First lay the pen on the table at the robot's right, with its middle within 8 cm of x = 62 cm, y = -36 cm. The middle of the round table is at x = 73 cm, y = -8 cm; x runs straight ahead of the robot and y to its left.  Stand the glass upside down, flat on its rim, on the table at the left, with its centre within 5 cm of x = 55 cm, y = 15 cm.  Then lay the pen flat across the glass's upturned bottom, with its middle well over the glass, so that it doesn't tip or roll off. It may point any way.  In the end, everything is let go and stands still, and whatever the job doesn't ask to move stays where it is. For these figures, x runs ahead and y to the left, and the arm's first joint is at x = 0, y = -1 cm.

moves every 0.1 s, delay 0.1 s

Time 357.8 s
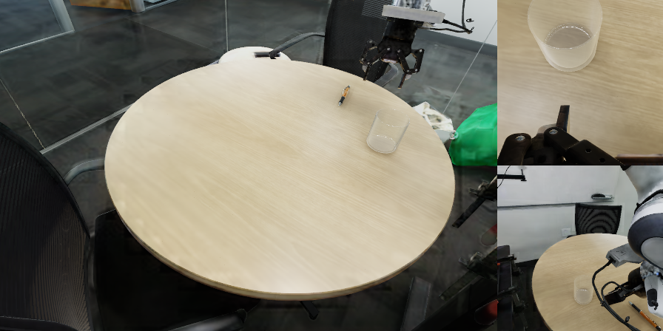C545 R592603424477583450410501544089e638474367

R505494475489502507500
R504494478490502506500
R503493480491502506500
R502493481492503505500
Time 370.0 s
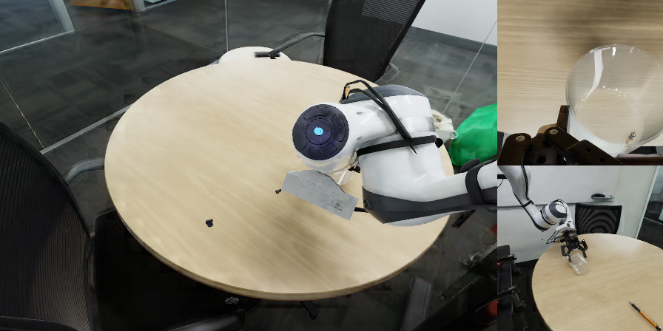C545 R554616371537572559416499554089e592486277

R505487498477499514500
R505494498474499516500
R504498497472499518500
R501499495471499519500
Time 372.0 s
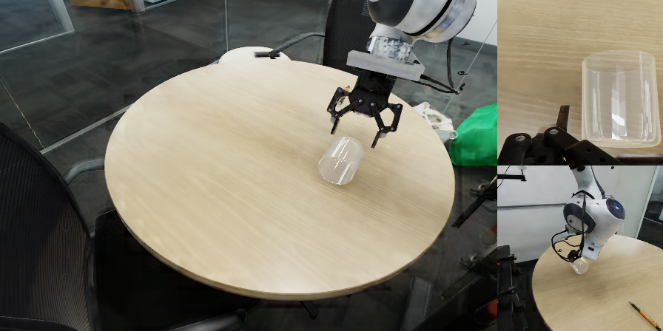C545 R558609373471582450414501552089e627463352

R492524501485502511500
R491527500490502508500
R490528499493502506500
R491524499496502505500
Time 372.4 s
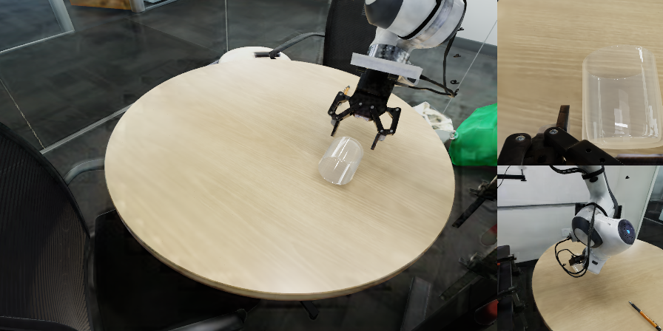C545 R559613374466573441414501551089e629469359

R492522499497502504500
R493520499497503503500
R495520500498503502500
R496518500498503502500
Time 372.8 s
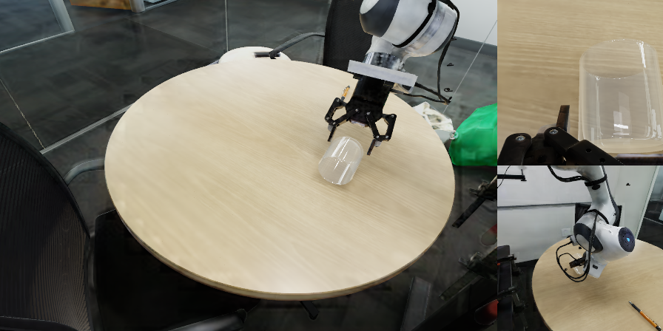C545 R557616373465572440414501551089e628472361

R496519500498503502500
R496521500498503502500
R497520500499503502500
R497519500499503502500
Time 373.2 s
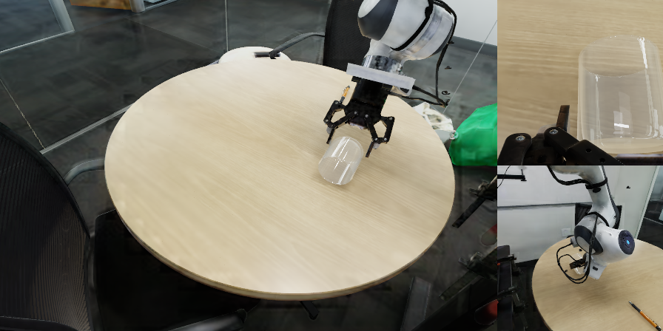C545 R557618373465572440414501551089e628474361

R497517501499503502500
R497516501499503502500
R497515501499503502500
R497515501499503502500
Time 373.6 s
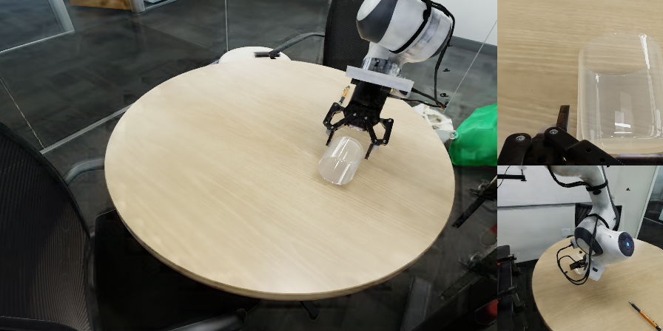C545 R557619373465571439414501551089e627475362

R498514501499503501500
R499511502
R500506502
R500502502
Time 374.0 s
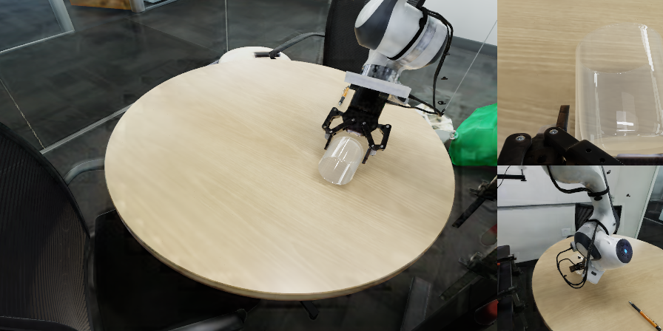C545 R556622373462570439415501553089e627478364

R500499501
R500497501
R501498500
R501498499
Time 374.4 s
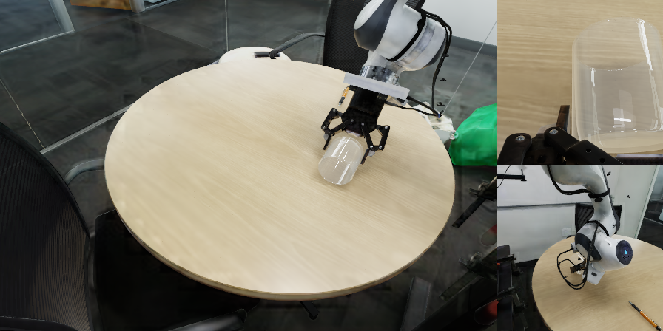C545 R556623374462570440415500553089e627478364

R502498499
R502498499
R502498498
R502498498
R502498498
R502498498501499500460
R502498498501499500460
R502498498501499500460
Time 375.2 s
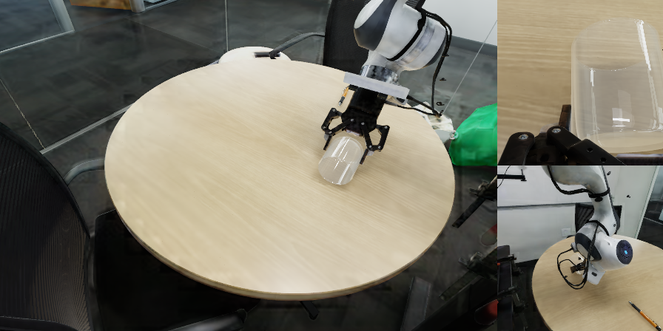C545 R556622374462570440415500553081e627478364

R501499498500500500460
R501496499500500500460
R500493500500500500460
R498484499503500498490
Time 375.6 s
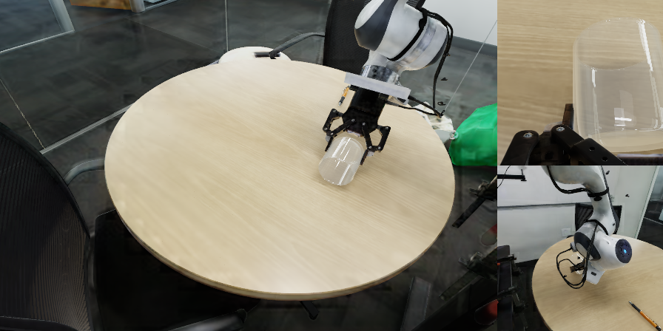C545 R557622373463571440415500553081e627476363

R496476497505500497490
R492472492510500493490
R489470488514501489490
R487475484519501486490
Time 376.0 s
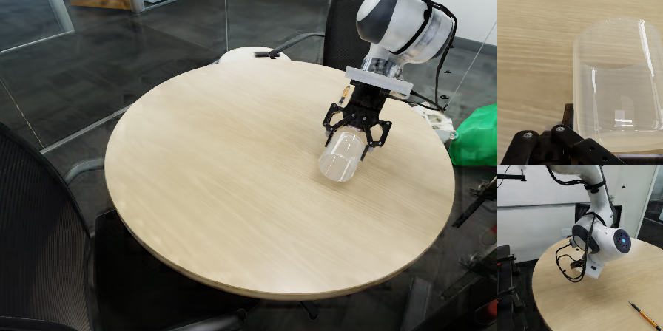C545 R555617373465577446415498553081e625471357

R487480481521501484490
R488485480522501483490
R489489481522501483490
R489492483522501483490
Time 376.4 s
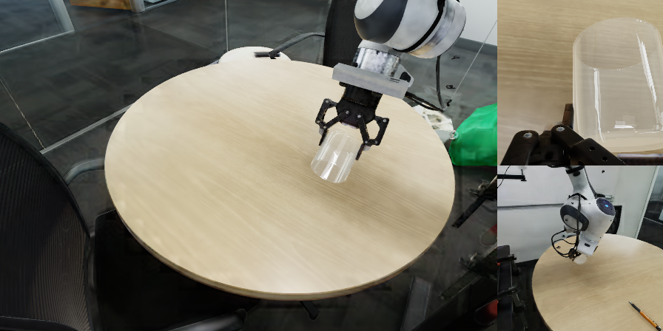C545 R549613367477591466415499552081e619462343

R489493485523501484490
R487494486523501484490
R486494485523502484490
R484494485523502485490
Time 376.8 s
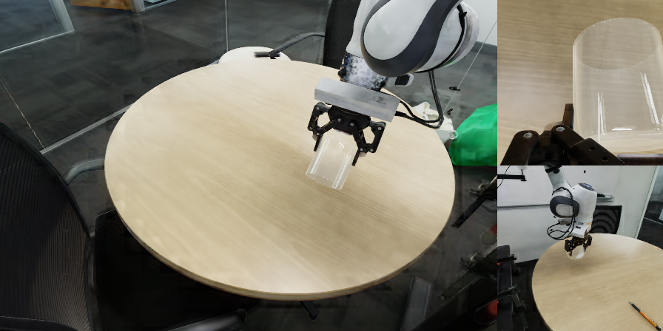C545 R546611362493599489414500552081e612458326

R483495485523502485490
R483496486524501485490
R484498487524501484490
R483502489524501483490
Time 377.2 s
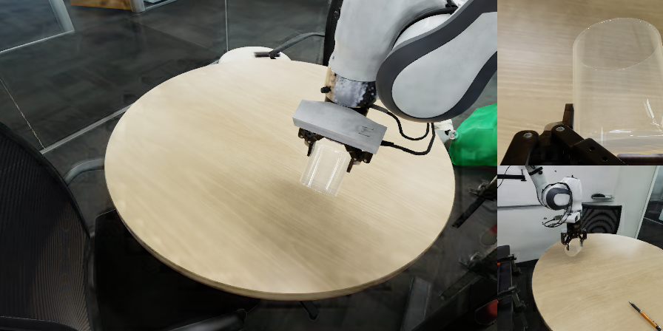C545 R542607354506599512415499552081e606459308

R480503492525501483490
R477504495526501482490
R475504497527501482490
R474505497527500482490
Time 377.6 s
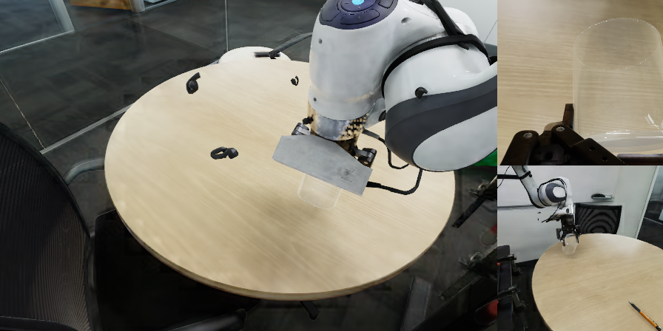C545 R538606347520593532415500553081e602464291

R473505498527499483490
R475508500525499485490
R477511502524499486490
R481514506519499489490
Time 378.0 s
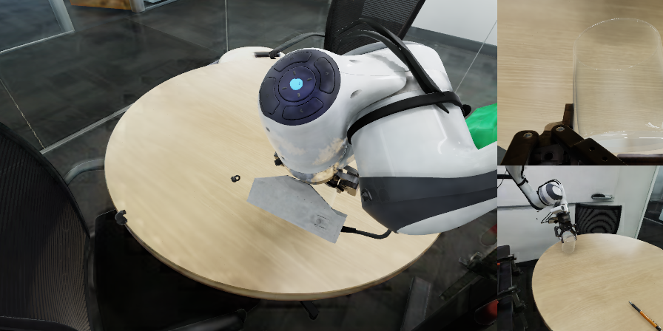C545 R534606342531581550415500553081e598474279

R484516508516499491490
R488517510511499493490
R491515511509500495490
R494512511507500496490
